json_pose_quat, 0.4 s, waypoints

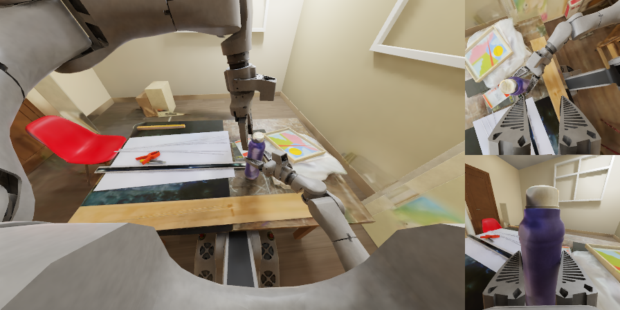R 406 -90 187, 82 51 -26, 53 -85 1, 103. L 290 -31 388, -5 -17 -98, -97 26 0, 90. Base. Head 0 45. Camera -113 26 708, 70 0 -71, 1 -100 0
{"right": {"position": [0.406, -0.090, 0.187], "rotation": [0.167, -0.762, -0.222, -0.585], "gripper": 0.103}, "left": {"position": [0.290, -0.031, 0.388], "rotation": [0.071, 0.605, -0.791, 0.054], "gripper": 0.090}, "base": [0.000, 0.000, 0.000], "head": [0.000, 0.783]}

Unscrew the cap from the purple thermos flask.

{"right": {"position": [0.366, -0.068, 0.208], "rotation": [0.164, -0.766, -0.214, -0.583], "gripper": 0.063}, "left": {"position": [0.291, -0.031, 0.388], "rotation": [0.068, 0.606, -0.790, 0.056]}}
